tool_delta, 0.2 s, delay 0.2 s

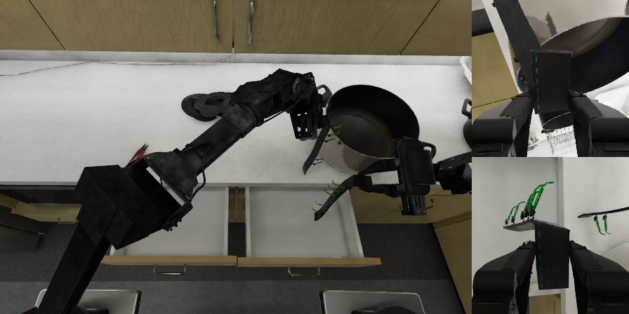R 296 498 203, -49 84 23, 1 -26 97, 27. L 215 483 361, 56 80 22, 1 -27 96, 27. Camera 766, 1 89 46, 100 -1 0

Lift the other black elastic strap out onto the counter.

R500500500500500500488 L499502496499499500488
